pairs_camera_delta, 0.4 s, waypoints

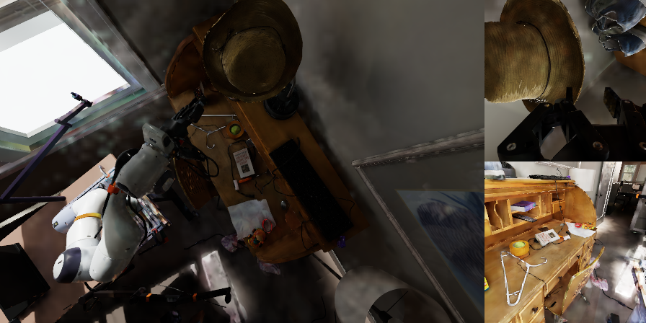R -138 -196 630, 50 -80 33, -66 -11 74, 41. Camera 1302, 0 -16 -99

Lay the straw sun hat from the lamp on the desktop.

position x=-2 y=+1 z=+8 rotation rx=-0.8 ry=+0.3 rz=+0.4 grip=-1
